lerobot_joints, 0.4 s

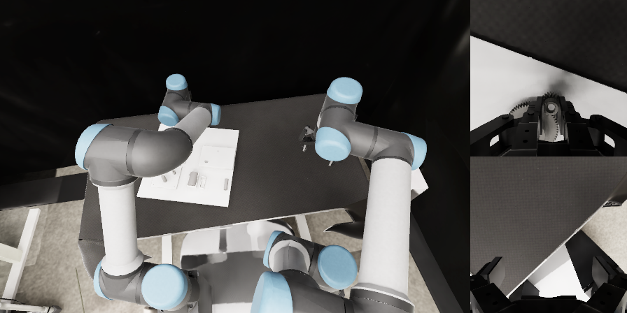R joints -205 -117 116 -89 -91 18, 323 -254 306, -2 0 -100, -68 -73 1, 85. L joints -195 -53 88 -125 -90 -23, 686 199 40, 0 0 -100, 13 -99 0, 14. Camera -118 43 1085, 51 -3 -86, -10 -99 -2
{"right_j1.pos": -204.7, "right_j2.pos": -117.3, "right_j3.pos": 116.5, "right_j4.pos": -88.6, "right_j5.pos": -90.6, "right_j6.pos": 18.0, "right_grip.pos": 100, "left_j1.pos": -195.4, "left_j2.pos": -53.3, "left_j3.pos": 88.1, "left_j4.pos": -124.8, "left_j5.pos": -90.1, "left_j6.pos": -22.7, "left_grip.pos": 17}

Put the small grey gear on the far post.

{"right_j1.pos": -204.7, "right_j2.pos": -117.3, "right_j3.pos": 116.5, "right_j4.pos": -88.6, "right_j5.pos": -90.6, "right_j6.pos": 18.0, "right_grip.pos": 100, "left_j1.pos": -195.4, "left_j2.pos": -53.2, "left_j3.pos": 88.1, "left_j4.pos": -124.8, "left_j5.pos": -90.1, "left_j6.pos": -22.7, "left_grip.pos": 30}
